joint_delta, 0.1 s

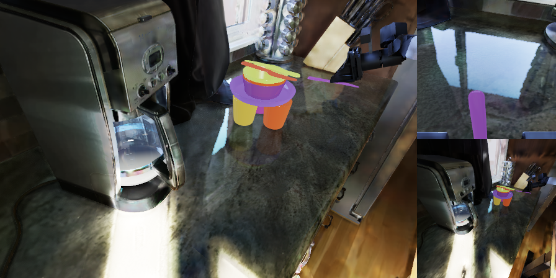R joints -49 146 137 -35 -52 -40, 488 -387 51, 89 18 -41, 22 -97 5, 15. Camera 271 548 411, 52 -60 -60, -75 -66 2

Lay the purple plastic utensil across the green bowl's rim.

R499501511501492500485
